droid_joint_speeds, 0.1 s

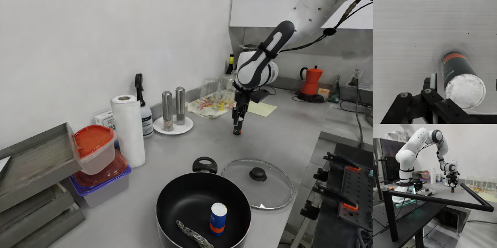R joints -20 41 3 -108 -4 150 -16, 593 -178 70, -1 2 -100, -1 100 2, 69. Camera 246 656 523, 56 -68 -48, -77 -64 1

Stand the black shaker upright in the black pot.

[-0.01, 0.01, 0.01, 0.01, 0.02, -0.01, -0.02, 0.67]
